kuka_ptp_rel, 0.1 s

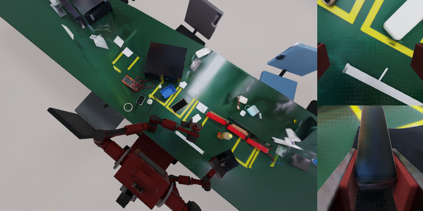R joints 101 -105 -46 -119 10 62 -30, 467 -533 61, 81 -31 -50, -37 -93 -3, 24. L joints -157 -126 157 -45 -37 103 -100, 524 -62 188, 18 10 -98, 50 -87 0, 80. Camera 288 94 1472, 15 12 -98, 62 -79 0

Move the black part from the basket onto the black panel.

R: PTP_REL {A1 -0.18, A2 -0.10, A3 0.65, A4 -0.07, A5 -0.23, A6 -0.49, A7 -0.04}
R: GRIP(0.0)
L: GRIP(80.1)
